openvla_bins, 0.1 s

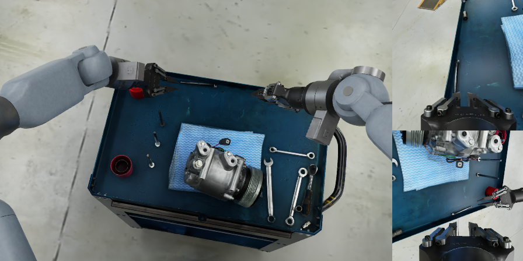R 149 -83 1041, -53 -10 84, -78 -33 -53, 21. L -56 -126 1220, 63 6 77, -7 100 -2, 15. Camera 1160, 0 -33 -94

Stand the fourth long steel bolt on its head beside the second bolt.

128 128 128 128 128 128 54 133 126 129 130 125 129 32
